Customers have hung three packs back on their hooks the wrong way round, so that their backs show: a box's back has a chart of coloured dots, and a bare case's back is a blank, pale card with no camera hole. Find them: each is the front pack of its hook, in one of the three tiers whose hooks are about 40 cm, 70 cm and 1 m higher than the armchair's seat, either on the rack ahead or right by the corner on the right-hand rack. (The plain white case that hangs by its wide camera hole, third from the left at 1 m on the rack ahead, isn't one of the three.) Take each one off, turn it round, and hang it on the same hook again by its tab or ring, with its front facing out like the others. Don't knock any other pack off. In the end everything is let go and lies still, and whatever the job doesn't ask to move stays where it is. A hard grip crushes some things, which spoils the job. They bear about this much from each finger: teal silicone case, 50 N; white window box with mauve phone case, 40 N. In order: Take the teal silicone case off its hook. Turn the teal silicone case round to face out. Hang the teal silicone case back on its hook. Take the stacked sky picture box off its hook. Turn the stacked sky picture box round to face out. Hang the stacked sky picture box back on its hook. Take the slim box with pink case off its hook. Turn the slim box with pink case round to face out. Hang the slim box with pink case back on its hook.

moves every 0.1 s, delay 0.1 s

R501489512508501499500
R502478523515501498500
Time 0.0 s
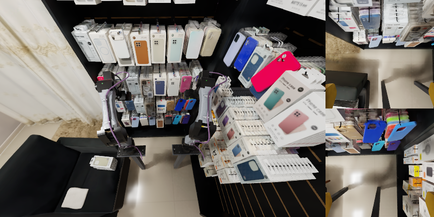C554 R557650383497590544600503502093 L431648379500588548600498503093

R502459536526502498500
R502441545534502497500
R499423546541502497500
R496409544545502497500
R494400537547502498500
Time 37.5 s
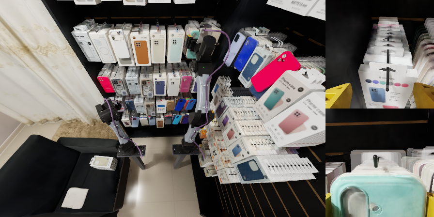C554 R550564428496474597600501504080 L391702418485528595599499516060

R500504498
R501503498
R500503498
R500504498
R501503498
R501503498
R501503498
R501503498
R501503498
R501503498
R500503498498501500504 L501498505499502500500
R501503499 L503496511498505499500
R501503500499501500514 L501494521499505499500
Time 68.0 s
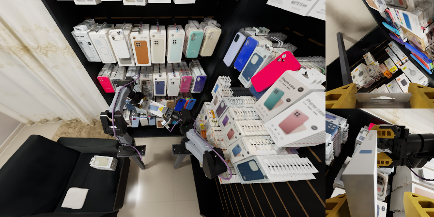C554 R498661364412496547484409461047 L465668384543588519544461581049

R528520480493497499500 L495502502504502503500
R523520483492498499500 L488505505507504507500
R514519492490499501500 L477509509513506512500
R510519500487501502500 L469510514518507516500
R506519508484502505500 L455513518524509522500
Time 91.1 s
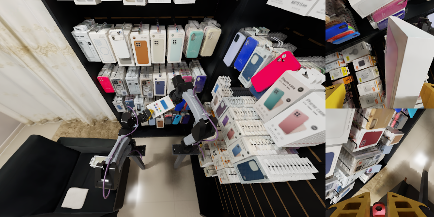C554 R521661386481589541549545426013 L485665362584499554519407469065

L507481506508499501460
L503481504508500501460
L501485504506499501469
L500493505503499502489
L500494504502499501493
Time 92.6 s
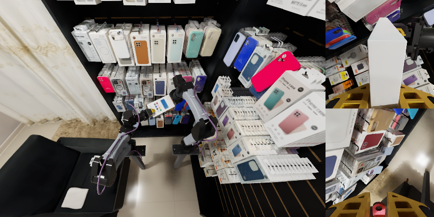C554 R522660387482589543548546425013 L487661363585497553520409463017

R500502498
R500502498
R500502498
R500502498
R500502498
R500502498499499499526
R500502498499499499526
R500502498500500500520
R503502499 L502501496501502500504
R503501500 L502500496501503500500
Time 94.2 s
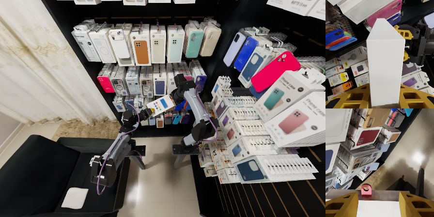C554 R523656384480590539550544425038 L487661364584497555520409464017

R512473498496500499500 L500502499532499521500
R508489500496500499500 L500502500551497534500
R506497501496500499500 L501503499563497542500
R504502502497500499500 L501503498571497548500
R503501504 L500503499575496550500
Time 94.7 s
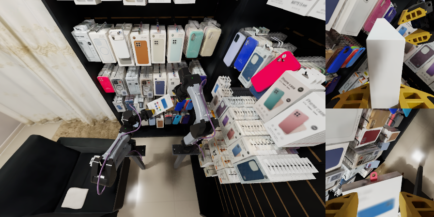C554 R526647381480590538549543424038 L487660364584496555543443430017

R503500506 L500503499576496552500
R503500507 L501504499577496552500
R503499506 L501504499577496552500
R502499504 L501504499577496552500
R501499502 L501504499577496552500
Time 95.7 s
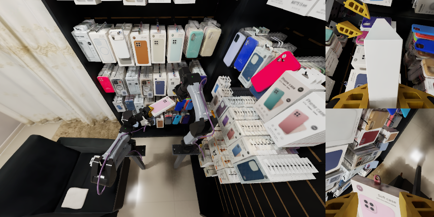C554 R527647383480591537550541424038 L487660364584495554506600500017

R493510502 L501507499532498524500
R492511501 L501507499520499516500
R494507503 L501507499511499509500
R495503504503502501500 L501507499505500506500
R497500504503502501500 L501507499502500504500
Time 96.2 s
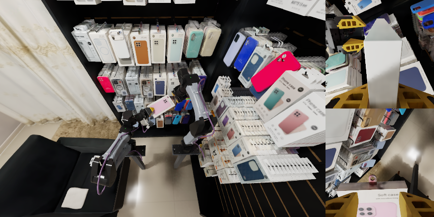C554 R526650382480592533551539423038 L487659364584495554483592536017

R497500503503502501500 L501508499
R497500503503502501500 L501508499
R497500503503502501500 L501508499
R497499502503501500500 L501508499497500501500
R499498501503501500500 L500508500497500500500
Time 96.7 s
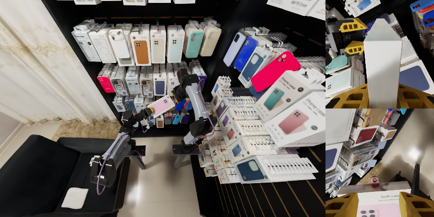C554 R525651383480592534550539423038 L487659364584495554481590539017

R501497500 L500508500496500500500
R502498500 L500508501496500500500
R502499500 L500504501497500500500
L500503501
hold
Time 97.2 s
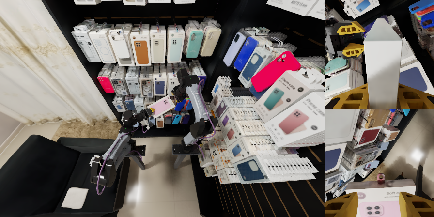C554 R525650383480591537549542424038 L487661364584496554480590538017

hold
hold
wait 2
R500507507502498499500
R500513514504496499500
R500520516504496498500
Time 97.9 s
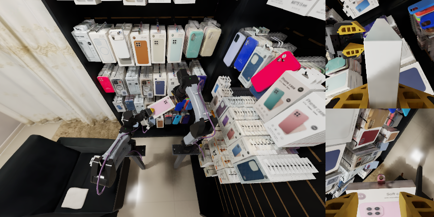C554 R525652384480591536549541423038 L487661364584496554480591537017

R499520517505496499500
R497516513505497499500 L500499500500500500490
R496512510504498500500 L500500500
R496506507504499500500 L500500500500500500504
R495503504504499500500
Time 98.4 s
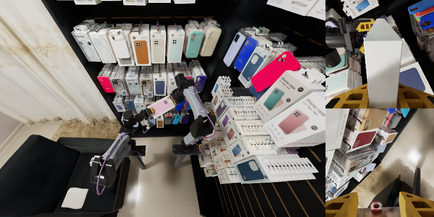C554 R524662387481592535552540424038 L487661364584496554480591537017

R495501502503499500500
R495500501 L500499500500500500490
R497499501
R497499500 L500499500500500500504
R499498499
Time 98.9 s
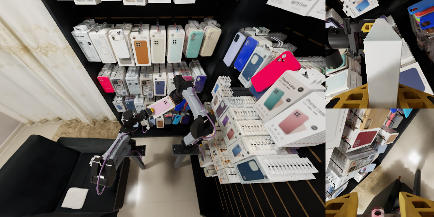C554 R522664388481591536553540426038 L487661364584496554480591537017

R499497500
R500497500 L500499500501500500490
R500497500
R500497500 L500499500501500500504
R500497500
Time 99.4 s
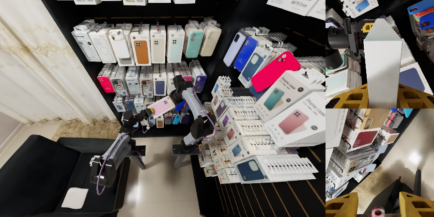C554 R522664388481591536553540426038 L487661364584497554480591536017

R500497500
R500498500 L499499500501500500490
hold
L500499500501500500504
hold
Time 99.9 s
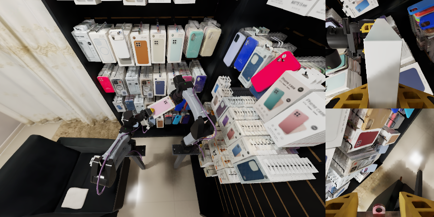C554 R522663388481591537553542426038 L487661364584497554480591536017

R500500500500499500468
R500500500500499500468 L499498500501500500490
R500500500500499500485
R500500500500499500494 L500499499501500500504
R500500500500499500494
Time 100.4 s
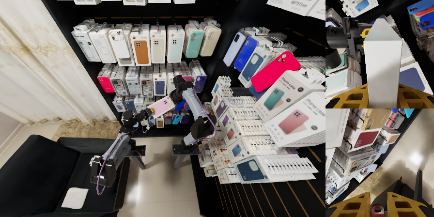C554 R522664388481591537553542426013 L487661364584497554480591536017

R500500500500499500494
L500500500500500500490
hold
L500500500500500500504
hold
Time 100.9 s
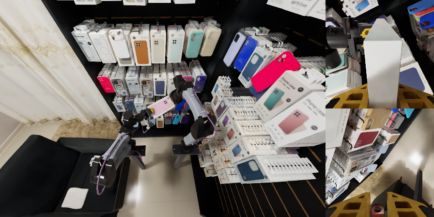C554 R522664388481591537553542426013 L487661364584497554480591536017

L500500500500500500531
L501500500500500500531
L501500500500500500520
hold
hold
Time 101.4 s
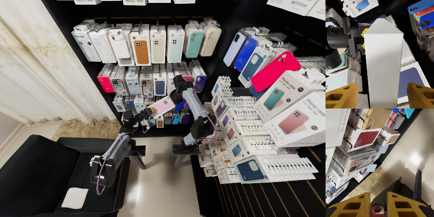C554 R522664388481591537554541427013 L487661364584496554480591537047

hold
L492504488498504500500
L485507475495509500500
L471507474497504500500
L466511477495501500500
R499500505504501497490 L480516484491502500500
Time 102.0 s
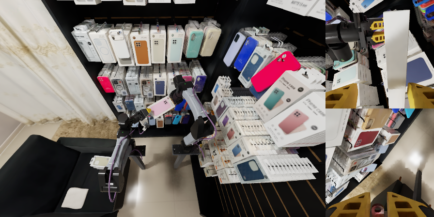C554 R522663387481591537554542427013 L479657360582491556479587545047

R499501509508500495490 L495518489488506499500
R498504513514499491490 L507517491488509498500
R497504515519498488490 L505515495489506498500
R493505518526497484490 L503514498490504498500
R491504522531495481490 L502513499490503497500
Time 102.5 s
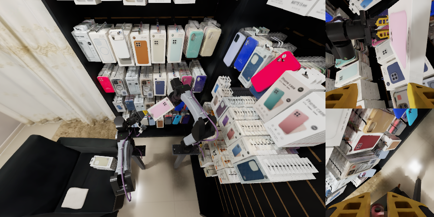C554 R520668388486589544560543432013 L475658357583493555478587545047

R488505523534494479490 L501512500491502498500
R488503526536494479490 L500509501493501498500
R487501527537495479490 L500505501495500499500
R487497528538495480490 L500503501
R486493528539495481490
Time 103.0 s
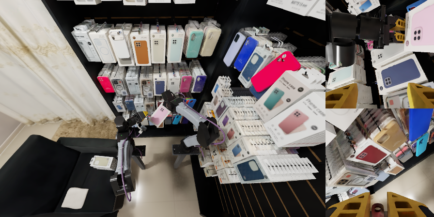C554 R514679391499573568580541456013 L475661356584495554481591538047

R485489527540495482490
R483486527540495483490 L499498501
R482485527541495484490 L499498501
R481487527540496484490 L499498501
R482489525540495484490 L499498501
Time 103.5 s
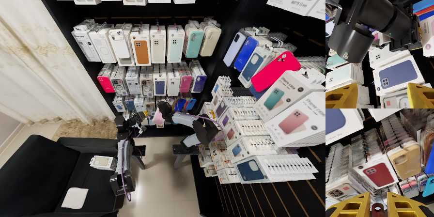C554 R508686396502543590594530484013 L476662356584496554481591536047

R482490526539495484490 L499498500
R482492527539494483490 L499498500
R483504533532493482490 L500498500
R486515537526494481490 L500498500
R491509537520495487490 L500498500
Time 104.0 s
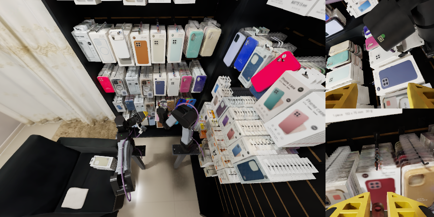C554 R501697405498518598600506501013 L476662356584496554481591536047

R493490538517497496490 L500498500
R492469531516498504490 L500498500
R492473525513498505490 L500498500
R495488517507499503490 L500498500
R497497514504499501490 L500498500
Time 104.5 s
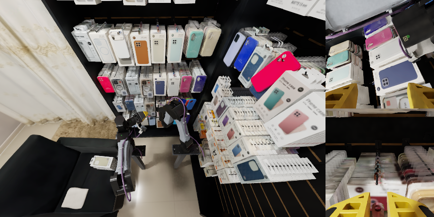C554 R501699416497506600600497503013 L476662356584496554481591536047

R497498511503500501490 L500498500
R497497510503500501490 L500498500
R498498508503500501490 L500498500
R498500507 L500498500
R499501507 L500498500
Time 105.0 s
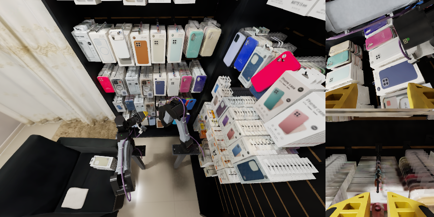C554 R500698418497504600600498503013 L476662356584496554481591536047

R498500506
R499499507
R499498505
R499497503
R499497501
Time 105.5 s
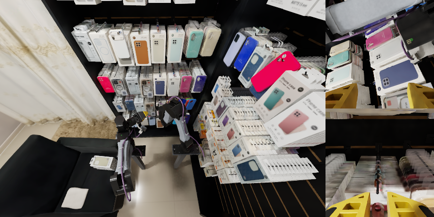C554 R500699419497504600600498503013 L476662356584496554481591537047

R499498500
hold
hold
hold
hold
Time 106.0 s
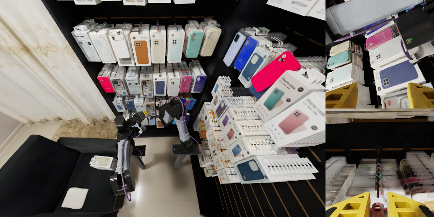C554 R500698420497502600600499503013 L476661356584496554481591537047

R499506501498500499490
R499511501497500498490
R499510503497500498490
R499508504497500498490
R499503506498500499490
R499501507
R501503507498500499490
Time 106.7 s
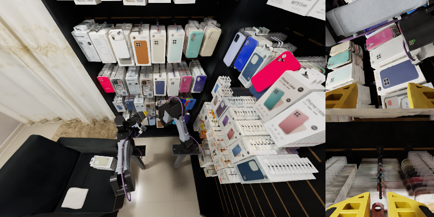C554 R499698421497501600600499503013 L476661356584496554481591537047

R502504506
R502505505497500499490
R501506504497500498490
R500506503497500498490
R501507502497500498490
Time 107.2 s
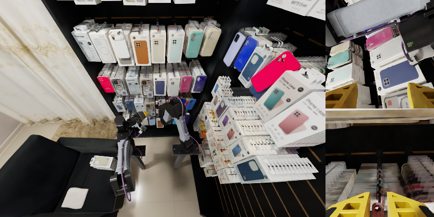C554 R500697423497500600600500503013 L476661356584496554481591537047

R501507502497500498490
R501507501497500498490
R501507501497500498490
R501507501497500498490
R501507501497500498490
R500506501497500499490
R500504500
R500502500
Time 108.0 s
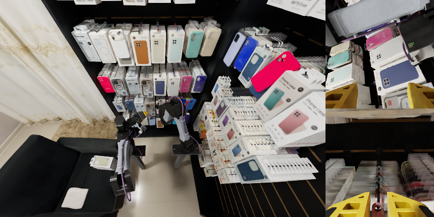C554 R500698423497502600600498503013 L476661356584496554481591537047

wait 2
R500498500
R500498500
R500498500
R500498500
R500498500
R500498500
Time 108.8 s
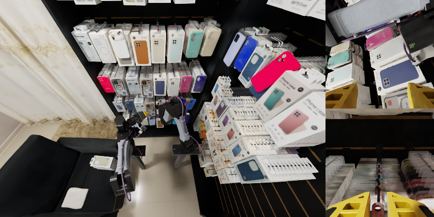C554 R500699423497503600600498503013 L476661356584496554481591537047

R500498500
R500499501
R499500502500500500490
R499501504
R500504505498500499490
R500507505497500499490
R500511504496500499490
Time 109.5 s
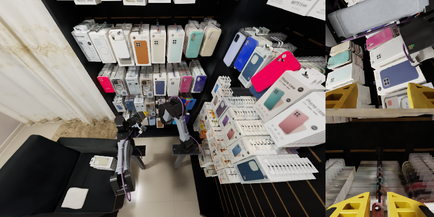C554 R500698424497503600600499503013 L476661356584496554481591537047

R499512504496499499490
R499513504495499499490
R500514504495500498490
R500514504495500498490
R499513505496500498490
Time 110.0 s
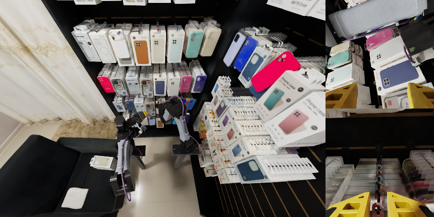C554 R500699426497506600600500503013 L476661356584496554481591537047

R499512506496500498490
R500511506497500498490
R500510505498500498490
R501510503
R500510501498499498490
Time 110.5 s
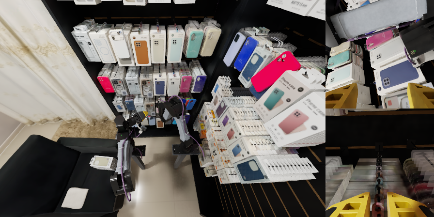C554 R500700428497507600600500503013 L476661356584496554481591537047

R500508500
R500507500
R500507500
R500507500
R500506500
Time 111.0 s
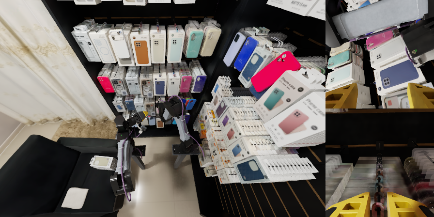C554 R500702428496508600600499504013 L476661356584496554481591537047

R500503500
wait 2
R500501500
R500502500
R500502500499500500526
R500502500499500500526
R500502500499500500520
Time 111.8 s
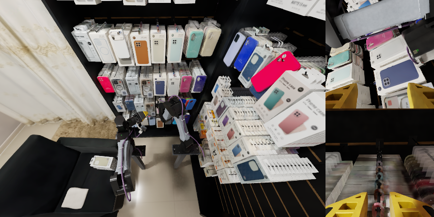C554 R500702428496508600600499504028 L476661356584496554481591537047

hold
hold
hold
R501499497
R501497495500501500500
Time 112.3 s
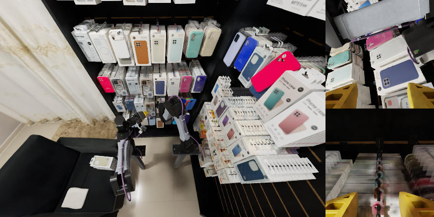C554 R500703428496509600600498504038 L476661356584496554481591537048

R502494489
R503491482501502500500
R505489471
R506485462502503502500
R505483455503503502500
R505480453505503504500
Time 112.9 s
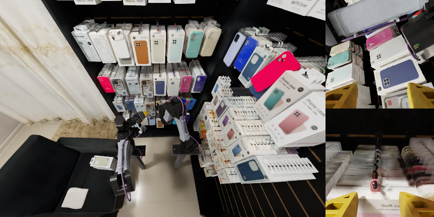C554 R500705421496513599600495504038 L476661356584496554481591537048

R505477459506502505500
R504476466507502506500
R504475479507503507500
R504476488507503507500
R505476493507503507500
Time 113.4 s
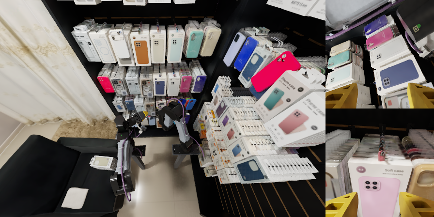C554 R500706408495514599600492506038 L476661356584496554481591537048

R506476494506503507500
R506477494506503506500
R505478494506503506500
R503482495505502505500
R501489497503501504500
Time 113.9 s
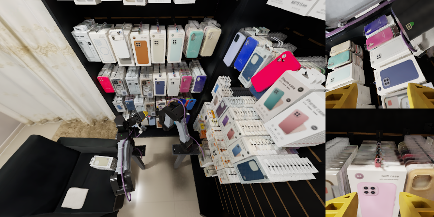C554 R501702408496511599600496504038 L476661356584496554481591537048

R501496498
hold
hold
hold
hold
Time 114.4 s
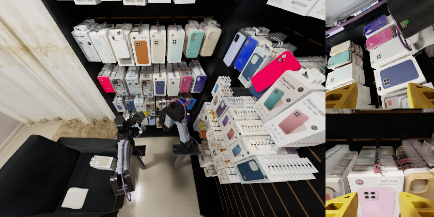C554 R501700407497508600600499503038 L476661356584496553481591537048

hold
hold
hold
hold
hold
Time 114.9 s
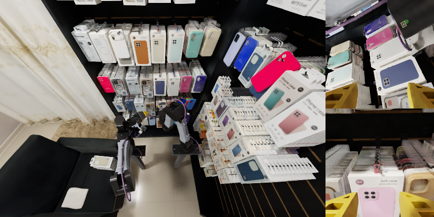C554 R501700407497508600600499503038 L476661356584496553481591537048

hold
hold
hold
hold
hold
